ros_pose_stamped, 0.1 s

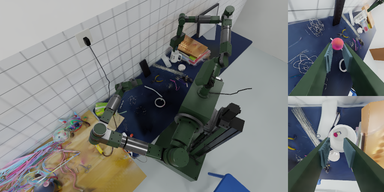R 384 -574 152, 2 3 -100, -27 -96 -3, 28. L 461 -19 183, -4 -71 -70, -69 -49 54, 21. Camera 51 574 1162, 27 -45 -85, -86 -51 0
right_pose: {position: {x: 0.3836, y: -0.5740, z: 0.1518}, orientation: {x: -0.991, y: 0.135, z: -0.005, w: 0.016}}
right_gripper: {position: 0.0275}
left_pose: {position: {x: 0.4605, y: -0.0186, z: 0.1830}, orientation: {x: 0.854, y: -0.347, z: 0.127, w: 0.367}}
left_gripper: {position: 0.0213}

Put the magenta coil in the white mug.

right_pose: {position: {x: 0.3838, y: -0.5739, z: 0.1517}, orientation: {x: -0.991, y: 0.135, z: -0.006, w: 0.017}}
right_gripper: {position: 0.0270}
left_pose: {position: {x: 0.3807, y: -0.1108, z: 0.2027}, orientation: {x: 0.779, y: -0.415, z: 0.127, w: 0.452}}
left_gripper: {position: 0.0000}
